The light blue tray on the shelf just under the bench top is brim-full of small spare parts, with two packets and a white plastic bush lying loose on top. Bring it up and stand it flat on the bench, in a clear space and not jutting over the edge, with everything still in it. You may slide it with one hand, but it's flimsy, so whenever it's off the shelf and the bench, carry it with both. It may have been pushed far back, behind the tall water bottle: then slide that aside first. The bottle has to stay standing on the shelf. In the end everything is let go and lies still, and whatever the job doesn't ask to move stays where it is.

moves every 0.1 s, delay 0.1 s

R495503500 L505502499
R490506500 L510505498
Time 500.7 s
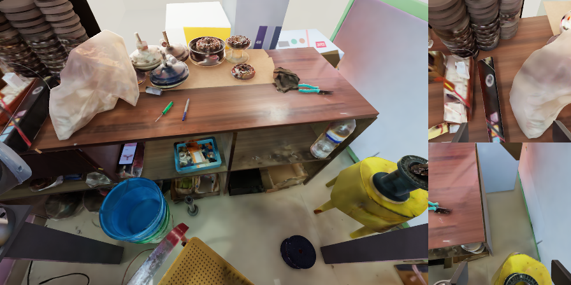C554 R698532356501587549600499501087 L328530357498587549600501501088

R488507500 L512506497
R485509500 L515507497
R483510500501499500500 L517508496
R481511500 L518509496
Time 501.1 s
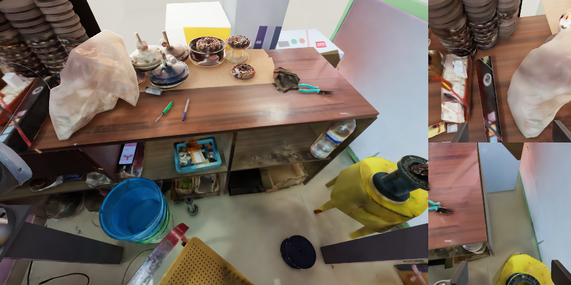C554 R695533356501587549600499501087 L331531357498587549600501501088

R480511500 L520510495
R479511500 L521510495
R478512500 L521510495
R480511500501499500500 L520509495
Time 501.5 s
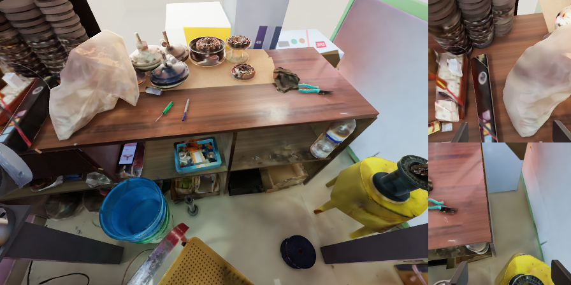C554 R690536356500587549600499502087 L336533356498587549600501501088

R480511500 L520509495
R480512500 L520510495
R479512500 L520510495
R478512500501499500500 L521510495
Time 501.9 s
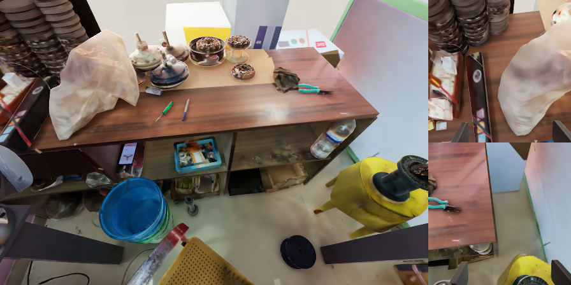C554 R685539356500587550600499502087 L341536354498587549600501501088

R478512500 L521510495500501500500
R478512500502499501500 L522510495
R478512500 L522511495
R478512500 L522511495
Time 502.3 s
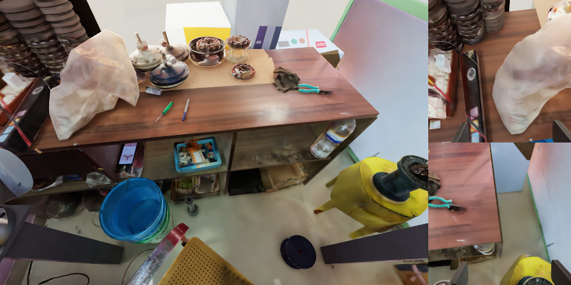C554 R680541356499586550600499503087 L346538353499587549600501501088

R483510500 L517508496
R483510500 L517508496
R483510500 L517508496
R481510500501499500500 L519509496
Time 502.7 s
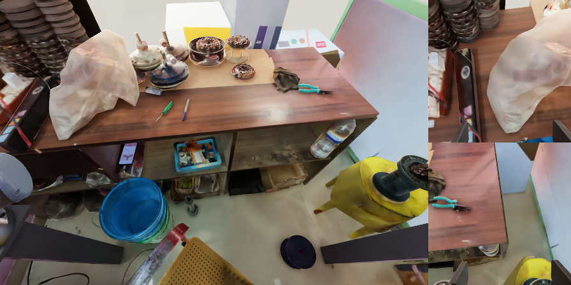C554 R675544356499586551600500503087 L351540352499587548600501500088

R480511500 L520510495
R479512500 L521510495
R479512500 L521510495
R478512500 L521510495
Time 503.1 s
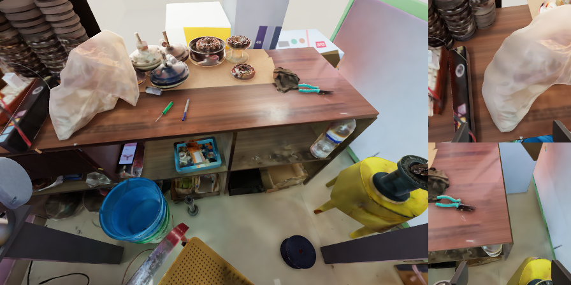C554 R671547356498586552600499504087 L355542351499587548600501500088

R478512500501499500500 L522511495501501500500
R483510500 L517508496
R483510501 L517508496
R483510501 L517508496
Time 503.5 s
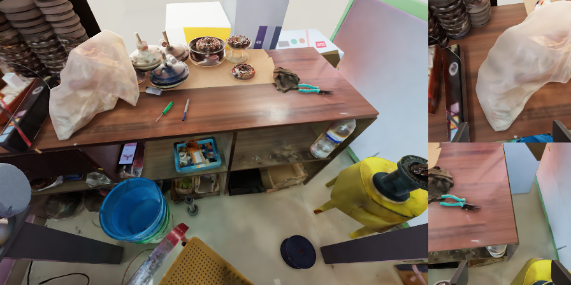C554 R666549356498585552600500505087 L360544350499587549600501500088

R481511501501500500500 L519509496
R479512500 L520510495
R478512500501499500500 L521510495
R478513500 L521511495
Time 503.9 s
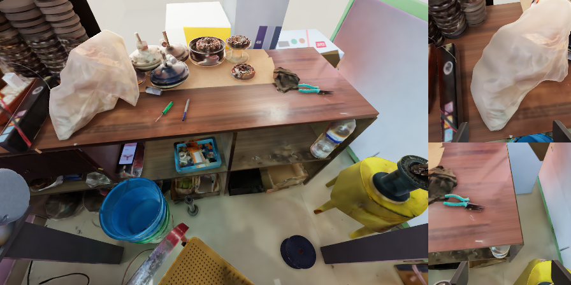C554 R661552356498585553600500505087 L365547349499587549600501499088

R478513500 L521511495
R478513500501499500500 L522511495
R483510500 L517509496
R483510500 L517509496
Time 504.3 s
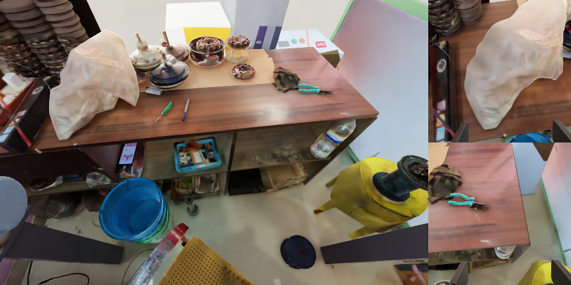C554 R656554356497585553600500506087 L369549348499587549600501499088

R483510500 L517509496
R481511500501500500500 L519509496
R479512500 L520510496
R478512500501499500500 L521510496
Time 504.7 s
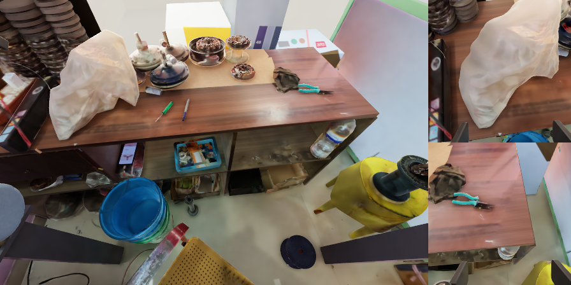C554 R652557356497584554600500506087 L373551347499587549600501499088

R478513500 L521511495
R478513500 L521511495500501499500
R478513501501499500500 L522511495
R483510501 L517509496
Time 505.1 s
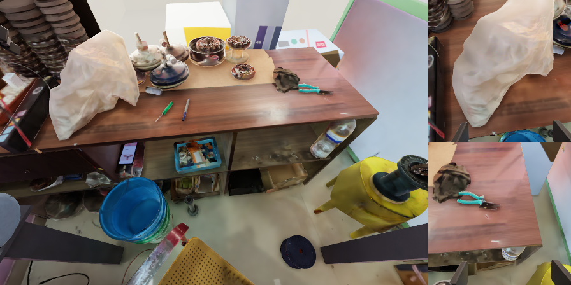C554 R647560356497584554600500507087 L378553346499587549600501499088

R483510500 L517509496
R483510500 L517509496
R481511500501499500500 L519509496
R480512500 L520510495
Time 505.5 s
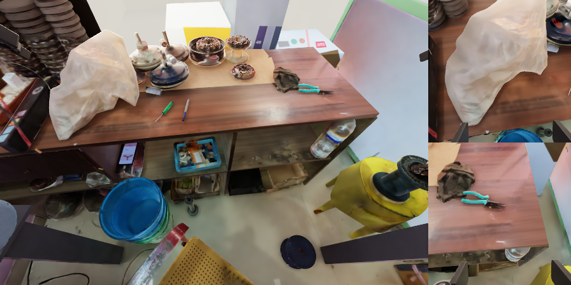C554 R643562356496584555600500507087 L383555345500587549600500499088

R479512500 L521510495
R478513500 L521511495
R478513500501499500500 L522511495
R478513500 L522511495
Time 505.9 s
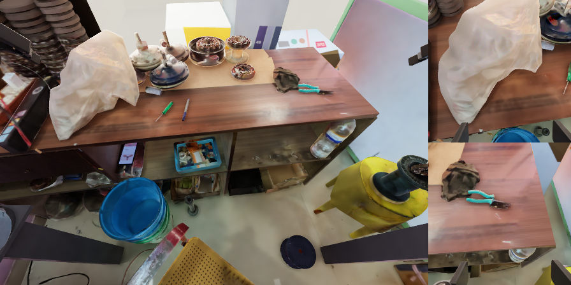C554 R638565356496583555600500508087 L387558344500587549600500498088

R483510500 L517509496
R483510500 L517509496
R483510500501500500500 L517509496
R481511500 L519509496
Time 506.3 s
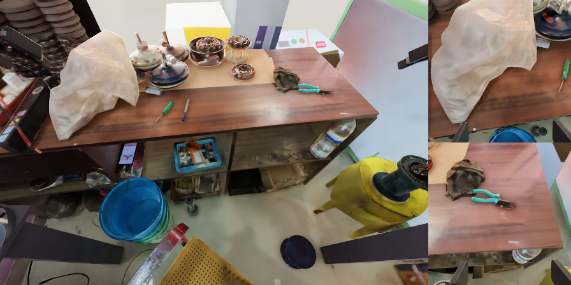C554 R633567356496583556600499509087 L392560343500587549600500498088

R479512500502500500500 L520510496
R479512500 L521510495
R478513500 L521511495
R478513500501499500500 L522511495500501500500
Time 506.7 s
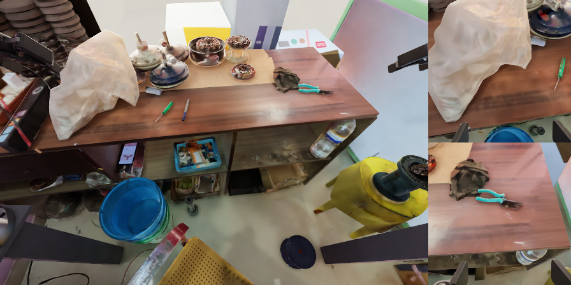C554 R629570356496582557600499509087 L397562342500587549600500498088

R478513500 L522511495
R483510500 L517509496
R483510500 L517509496
R483510500501499500500 L517509496
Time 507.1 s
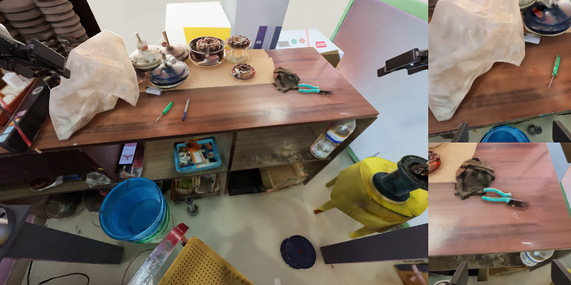C554 R624573357495582557600499509087 L402564340501587549600500498088

R481511500 L519509495
R480512500 L520510495
R479512500 L521510495
R478513500501499501500 L521510495
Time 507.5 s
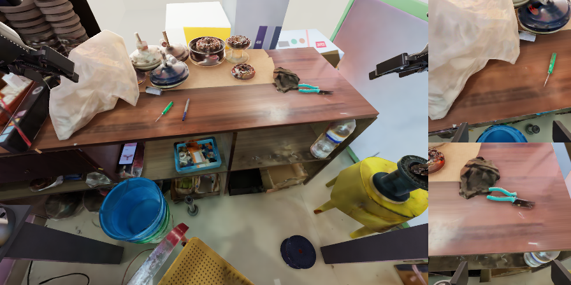C554 R619575357495581558600499510087 L406567339501587549600500498088

R478513500 L522510495
R478513500 L522510495
R483510500 L517507497
R483510500 L517507497
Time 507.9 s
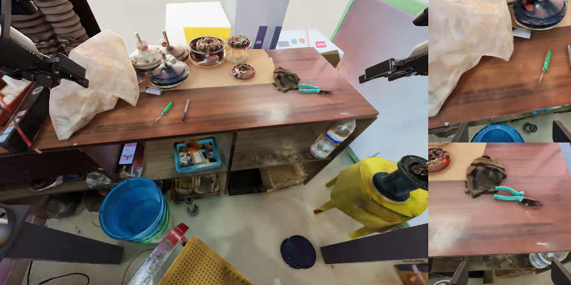C554 R613578357494581558599500511087 L412570338501587549600500498088

R483510500501499500500 L518507497
R481511500 L519508496501501500500
R479511500 L521509496
R479512500 L521509496
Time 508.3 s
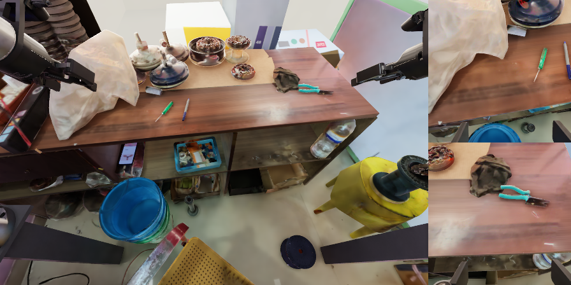C554 R610581357494581559599500511087 L415571337501587549600500497088

R478512500501499500500 L522509495
R477511501 L522509495
R477511501 L522509495
R482508500 L517507497
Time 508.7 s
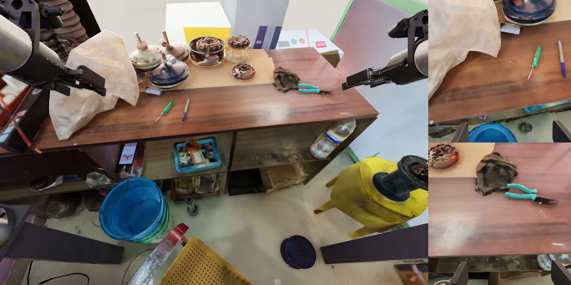C554 R605584357493580559599500512087 L420574336501587550600501497088

R483508500 L517507497
R483508500501500500500 L516506497
R483508500 L516506497
R483508500 L516506497
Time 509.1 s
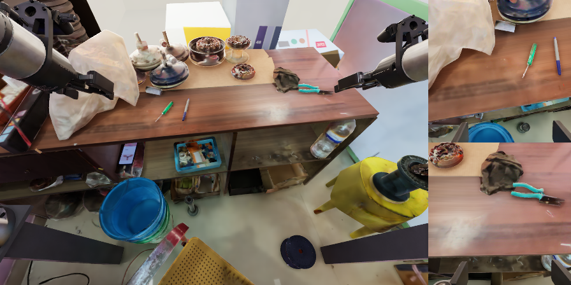C554 R600586357493580559599499512087 L425576335501587550600501497088

R484508500501499501500 L515506497
R485507500 L515506497
R487506500 L513505498
R488506500 L512504498
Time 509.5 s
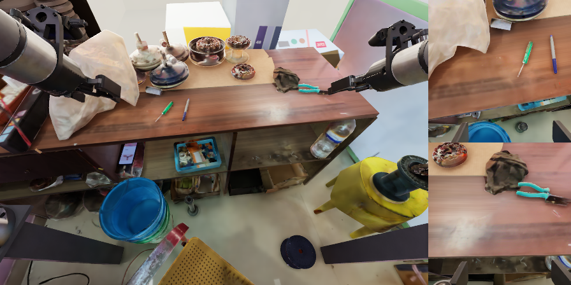C554 R597588357493580560599500512087 L428578334501587550600501497088

R489505500 L511504498
R490505500 L510503498
R490504500501500500500 L509503499
R491504500 L508503499
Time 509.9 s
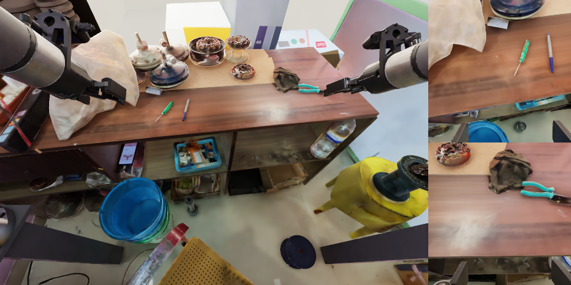C554 R595589357492580560599500513087 L430579333501587550600501497088

R492503500 L508502499
R493503500 L507502499
R494502500 L506501499
R494502500 L506501499
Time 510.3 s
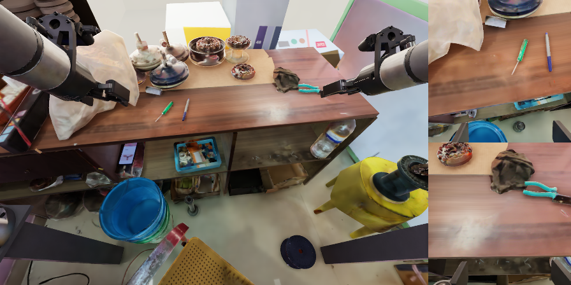C554 R593590357492579561599500513087 L432579333501587550600501497088

R494502500 L505501500
R495502500 L505501500
R495501500 L505501500
R495501500 L504501500
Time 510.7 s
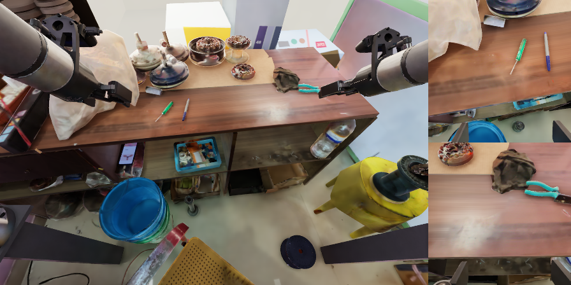C554 R592591357492579561599500513087 L433580333501587550600501497088

R495501500 L504501500
R495501500 L504501500
R495502500 L504501500
R495502500 L505501499
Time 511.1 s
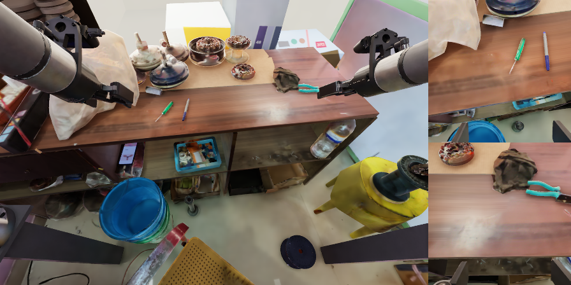C554 R591591357492579561599500513087 L434580333501587550600501497088

R495502500 L505501499
R496501500501499500500 L505501499
R496501500 L504500500
R497500500 L503500500
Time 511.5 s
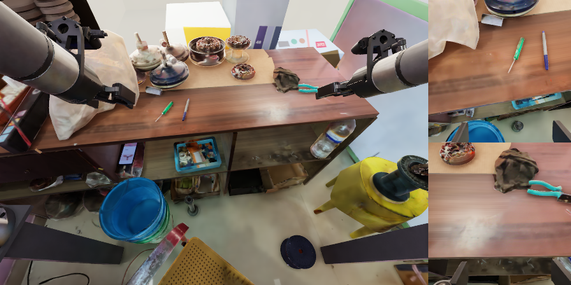C554 R590592357492579561599500513087 L435581332501587550600501497088

hold
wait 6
L501503502
L507513505
L515528510501499500500
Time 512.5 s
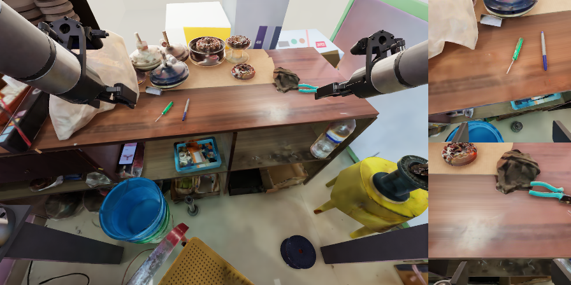C554 R589592357492579561599500514087 L436581333501587550600500497088

L523547514502497500500
L530567516502496501500
L535587516503495501500
L536604514503494501500
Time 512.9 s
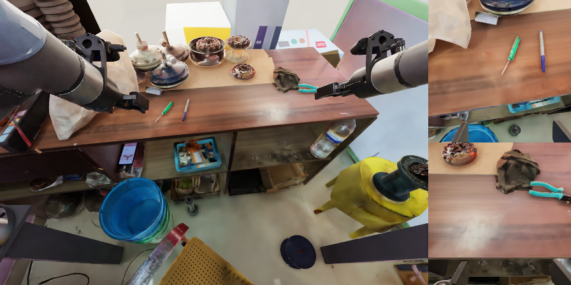C554 R589592357492579561599500514087 L442593337500586551600500499088

L533618509504493501500
L526628502505492501500
L517601498504494501500
L509603492504494500500
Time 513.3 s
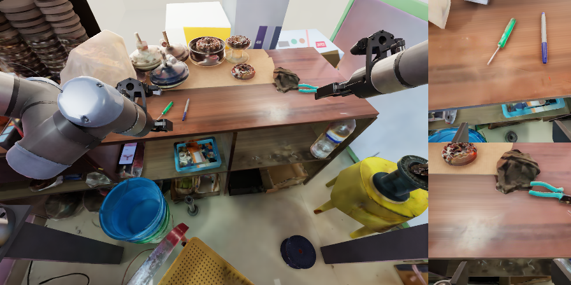C554 R589592357492579561599499514087 L449617339497584554600501504088

L502603487504495500500
L496607482504494500500
L490606478504494500500
L485596476504495500500
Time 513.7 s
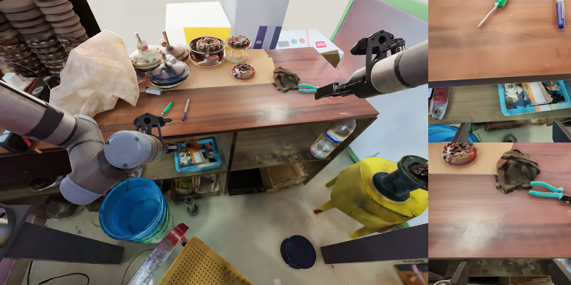C554 R589592357492579561599499514087 L451641337494582557600501509088

L483580478504496500500
L484559482503497500500
L488538488
L492522492
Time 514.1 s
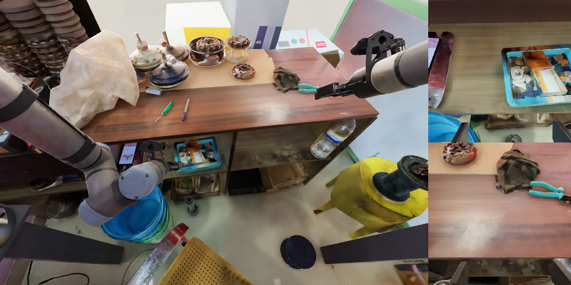C554 R589592357492579561599500514087 L448661332492580559599500513088

L495512496
L497506497
L497503498
L498502499
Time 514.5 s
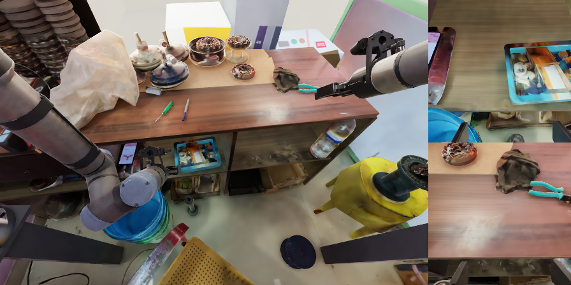C554 R589592357492579561599500514087 L447665331492580560599500513088

L498501499
hold
hold
hold
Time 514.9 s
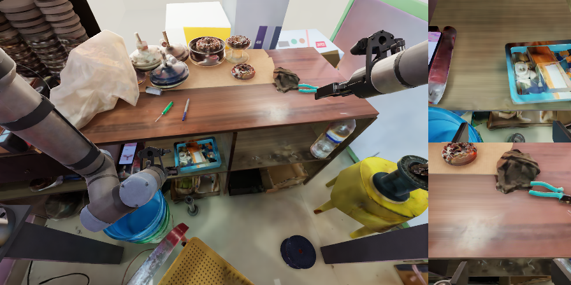C554 R589592357492579561599500514087 L446666330492580559599500514088

hold
L503504505
L509516517503499500500
L516534534506499501500
L520555552510498501500
L518575563513497502500
L512590567514496502500
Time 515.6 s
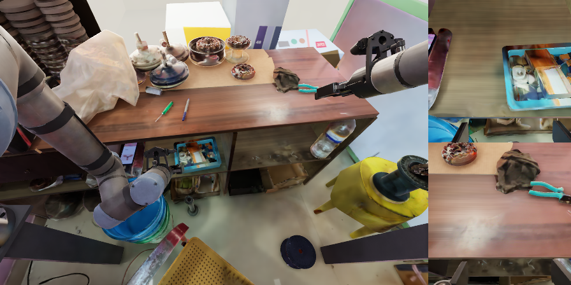C554 R589592357492579561599500514087 L450673337491577563599500514088

L502596563515495502500
L494591553513495502500
L490573539510496502500
L491550524507497502500
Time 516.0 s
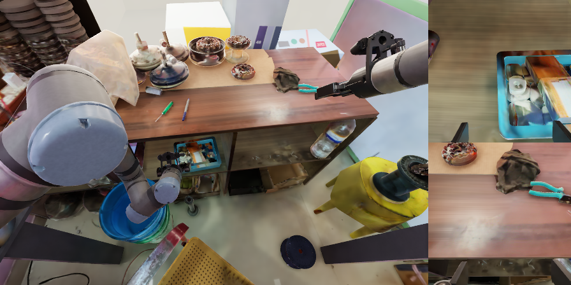C554 R589592357492579561599500514087 L452694352487569571598500518088

L493530514504498501500
L496516507
L498507504
L499503502
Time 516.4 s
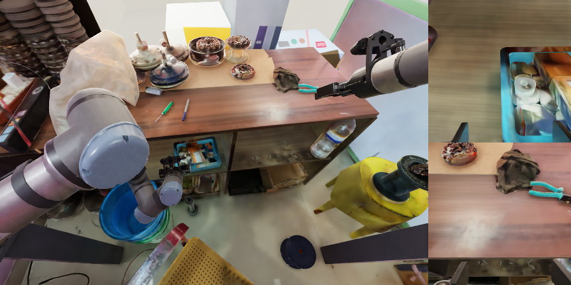C554 R589592357492579561599500514087 L450703356485566574598500520088

L500501502
hold
hold
R497501501
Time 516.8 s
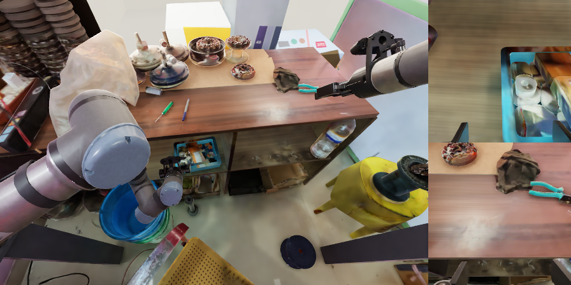C554 R589592357492579561599500514087 L450704357485566574598500520088

R486503501
R469506501
R448512501501501500500
R427520500502501500500
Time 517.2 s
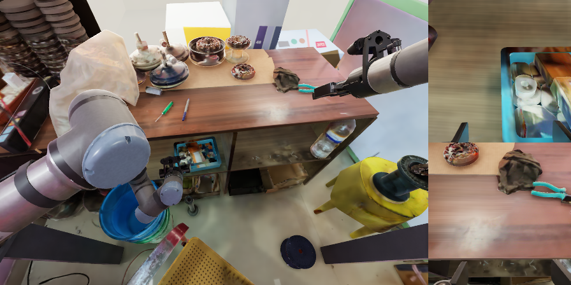C554 R585592357492579561599500514087 L450704357485566574598500520088

R407530498503501500500
R391543495504500500500
R379557490504500500500
R405549491503500500500
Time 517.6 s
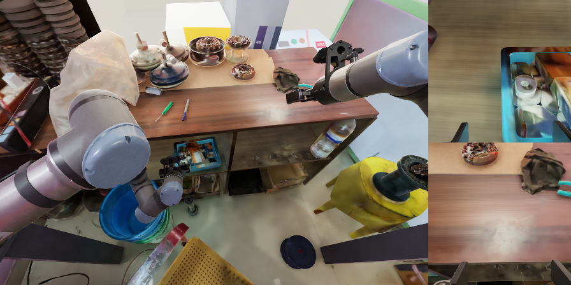C554 R566598357492577563599500513087 L450704357485566574598500520088

R401562486503500500500
R399575481504500500500
R420563484503500500500
R414578479504500500500
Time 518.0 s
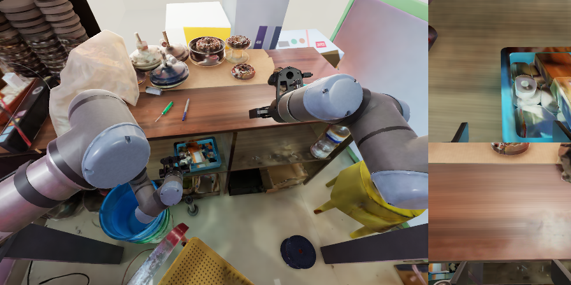C554 R541612354492575565599499513087 L450704357485566574598500520088

R414591474504500500500
R432575478503500500500
R431588473503500500500
R435597470504500501500
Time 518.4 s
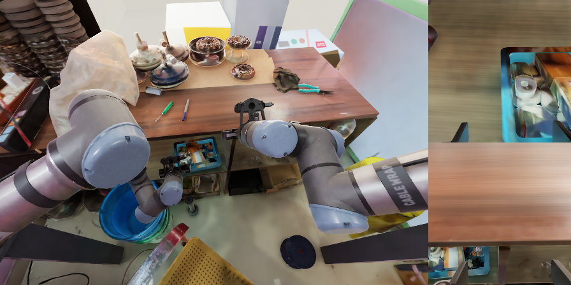C554 R519633349492573568599499513087 L450704357485566574598500520088

R437607467504499501500
R453586473503499501500
R460585474503499501500
R468579476
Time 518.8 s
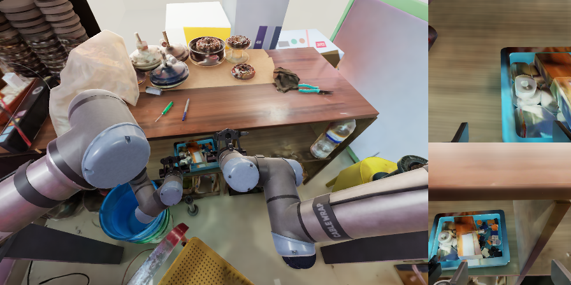C554 R507653343491571570599500513087 L450704357485566574598500520088

R474572478503500500500
R481558482
R488540487
R493525492
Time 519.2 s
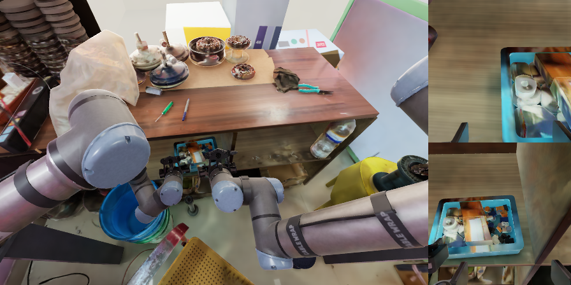C554 R500669338491570571599500513087 L450704357485566574598500520088

R497514496
R499508498
R500505498
R501503499
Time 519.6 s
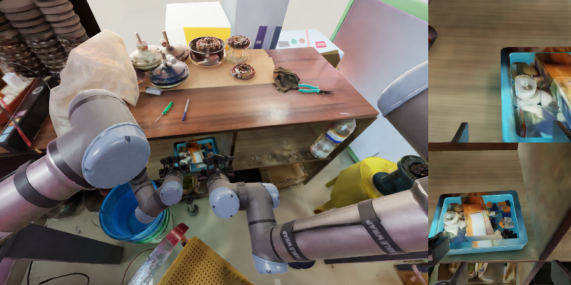C554 R498674336491569572599500513087 L450704357485566574598500520088

R501502499
hold
hold
hold
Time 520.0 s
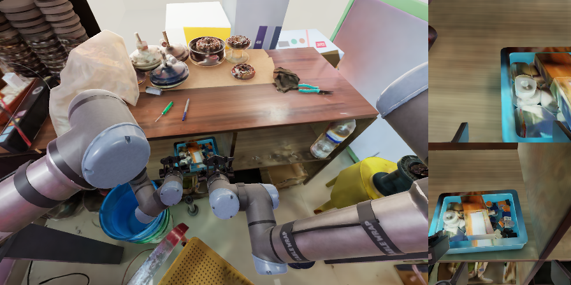C554 R498674336491569572599499513087 L450704357485566574598500520088

hold
R500502503 L499505504500500500460
R499504506 L498510507500500500460
R499504506 L498510507500500500460
R498506509500500501489 L497513510
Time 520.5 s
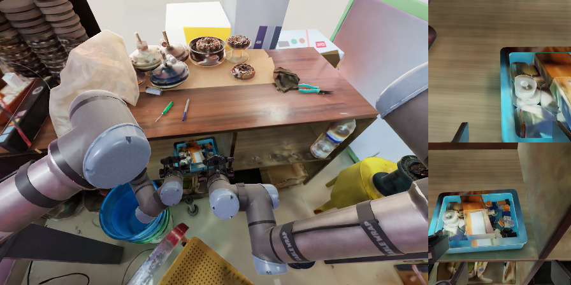C554 R499675336491569572599499513087 L450705357485566574598500520079

R497507511500500501489 L497514512500500500468
R497509513500500501489 L497516514500500500483
R497510514 L497518516500500500491
R497509514500500500494 L497517515500500500491
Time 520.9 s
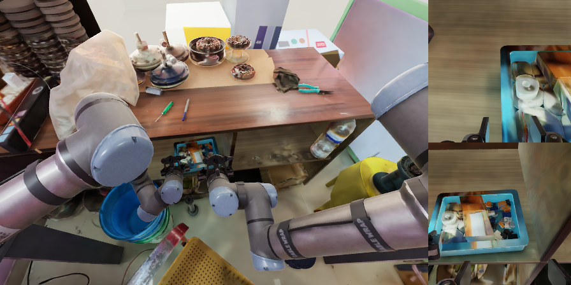C554 R498676339491569572599500513079 L449708360485566574598500520044

R497510515501500500487 L497515513
R497511517501500500486 L497512512
R496513519501500500486 L497511510
R496513520 L497510510
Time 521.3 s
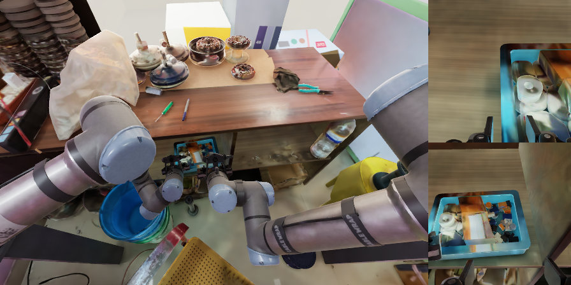C554 R498679342491569572599499513071 L449712363485566574598500520039

R496514521501500500492 L497509509
R496512518 L498508508
R496512519500500501487 L498507507
R496512518500500501487 L498506506
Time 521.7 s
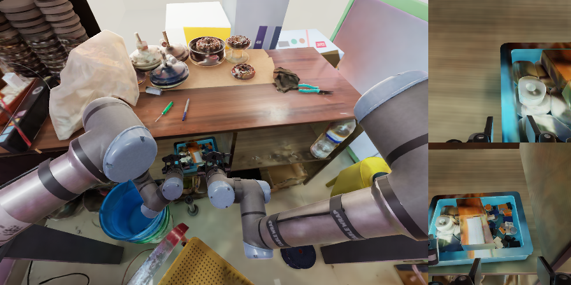C554 R497682346491568572599499513063 L448713365485566574598500520039

R497512518500500501487 L498506506
R497512518 L498506506
R497512517501500500493 L498505505
R497511516 L499505505
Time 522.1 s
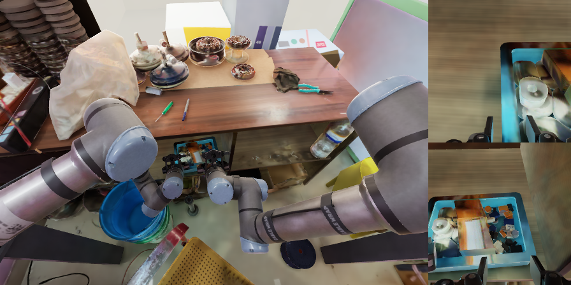C554 R496685350490568573599500513049 L448715366485566574598500520039

R497510514 L499504504
R497507512 L499504503
R498506511500500500492 L499503503500500500461
R498506510500500500492 L499502502500500500461
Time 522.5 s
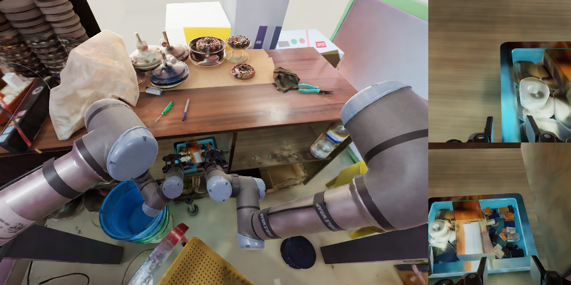C554 R496688354491568573599499513050 L448716367485566574598500520039

R498506509500500500492 L499501501500500500461
R498505509
R498505508500500501495 L499501501500500500478
R498504508 L499501501500500500481
